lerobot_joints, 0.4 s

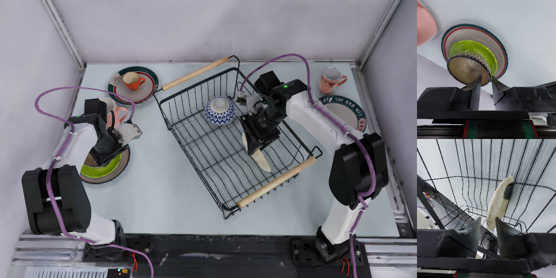R joints 26 103 87 -64 -21 -4, 279 -102 132, 0 40 -92, 53 -78 -34, 35. L joints 7 85 57 -50 -2 58, 266 375 77, 20 4 -98, -75 -63 -18, 25. Camera -176 13 958, 51 3 -86, 2 -100 -2
{"right_j1.pos": 26.3, "right_j2.pos": 102.8, "right_j3.pos": 87.4, "right_j4.pos": -64.2, "right_j5.pos": -21.2, "right_j6.pos": -4.2, "right_grip.pos": 41, "left_j1.pos": 7.2, "left_j2.pos": 85.0, "left_j3.pos": 56.7, "left_j4.pos": -50.3, "left_j5.pos": -2.0, "left_j6.pos": 58.4, "left_grip.pos": 29}

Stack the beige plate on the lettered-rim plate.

{"right_j1.pos": 26.6, "right_j2.pos": 102.1, "right_j3.pos": 87.2, "right_j4.pos": -63.0, "right_j5.pos": -20.7, "right_j6.pos": -3.1, "right_grip.pos": 35, "left_j1.pos": 6.5, "left_j2.pos": 86.5, "left_j3.pos": 55.8, "left_j4.pos": -50.8, "left_j5.pos": -1.6, "left_j6.pos": 57.5, "left_grip.pos": 31}
